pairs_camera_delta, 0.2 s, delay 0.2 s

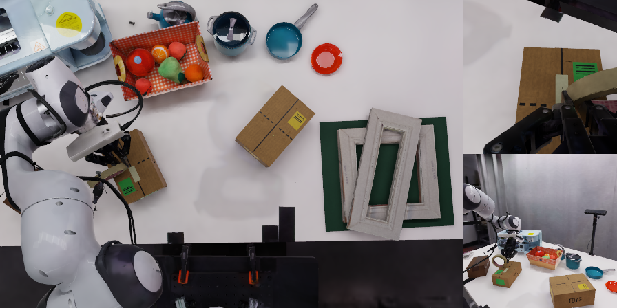R -300 28 1039, 31 64 70, -88 47 -4, 13. Camera 1165, 2 -6 -100

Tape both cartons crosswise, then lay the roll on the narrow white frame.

position x=+34 y=-14 z=+9 rotation rx=-1.8 ry=+1.4 rz=+3.2 grip=-13
